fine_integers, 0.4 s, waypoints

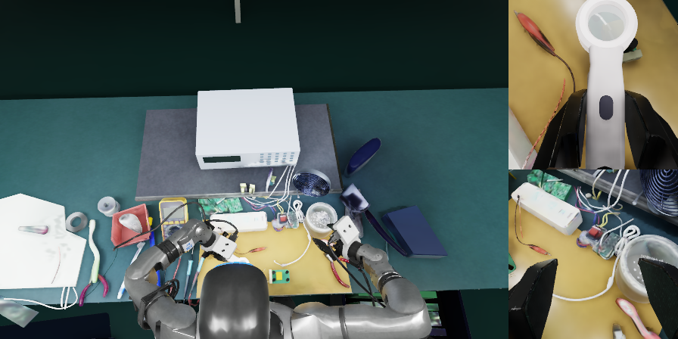R 232 -228 187, 58 57 -58, 62 -77 -14, 60. L 205 55 56, -32 -47 -83, -84 53 2, 26. Camera 22 -18 1067, 43 -2 -90, -4 -100 0
23222,-22753,18732,-23586,-7359,-11362,6031,20498,5539,5602,12525,-22592,3628,2619

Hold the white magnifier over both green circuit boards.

23235,-22772,18728,-23582,-7374,-11348,5998,19512,5723,5324,11984,-22759,3542,0
